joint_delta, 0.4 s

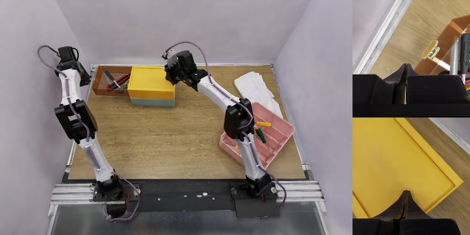R joints 33 136 125 -19 -13 -8, 531 80 164, 59 65 -48, 74 -67 0, 0. L joints 20 126 120 -46 -1 -16, 518 491 148, 58 23 -79, 54 -83 16, 0. Camera -165 43 961, 50 -1 -87, -1 -100 0

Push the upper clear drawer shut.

R500504500488501498500 L500518500500509505500
